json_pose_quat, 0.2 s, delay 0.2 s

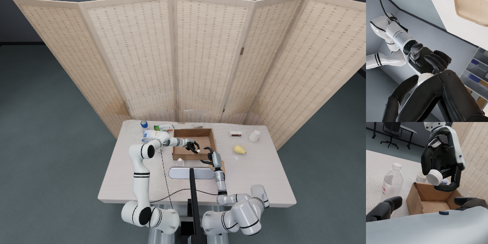R 411 -87 228, 36 92 -18, 89 -28 36, 77, tips -3 88 131, -11 150 143, -18 80 87, -32 84 75, -49 86 65. L 426 -46 246, -49 -85 -17, 79 -35 -51, 26, tips 16 95 116, 41 119 142, 31 82 79, 47 86 69, 60 82 57. Camera -82 24 1229, 62 4 -78, 5 -100 -1
{"right": {"position": [0.411, -0.087, 0.228], "rotation": [0.258, -0.543, -0.544, -0.586], "gripper": 0.077, "thumb": [-0.003, 0.088, 0.131], "index": [-0.011, 0.150, 0.143], "middle": [-0.018, 0.080, 0.087], "ring": [-0.032, 0.084, 0.075], "little": [-0.049, 0.086, 0.065]}, "left": {"position": [0.426, -0.046, 0.246], "rotation": [0.162, 0.537, 0.546, -0.623], "gripper": 0.026, "thumb": [0.016, 0.095, 0.116], "index": [0.041, 0.119, 0.142], "middle": [0.031, 0.082, 0.079], "ring": [0.047, 0.086, 0.069], "little": [0.060, 0.082, 0.057]}}

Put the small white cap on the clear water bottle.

{"right": {"position": [0.404, -0.059, 0.210], "rotation": [0.306, -0.571, -0.531, -0.546], "gripper": 0.084, "thumb": [-0.003, 0.089, 0.131], "index": [-0.012, 0.149, 0.143]}, "left": {"position": [0.423, -0.027, 0.245], "rotation": [0.143, 0.648, 0.544, -0.513], "gripper": 0.000}}
